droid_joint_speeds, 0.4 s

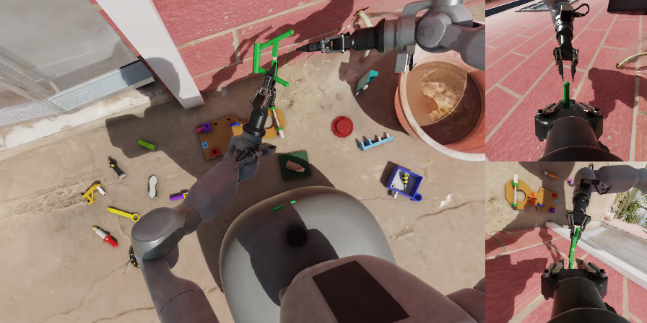R joints 43 36 -107 83 -46 21 31, 575 -148 414, 34 81 -48, -27 58 77, 31. L joints 16 -70 73 -62 10 1 -70, 565 -74 377, 72 -54 43, 12 -51 -85, 12. Camera 312 99 1142, 5 -2 -100, -32 -95 0

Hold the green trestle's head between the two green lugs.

[0.02, 0.00, 0.04, 0.03, 0.22, 0.03, -0.15, 0.67, 0.12, -0.10, -0.16, 0.01, 0.03, 0.12, -0.05, 1.00]
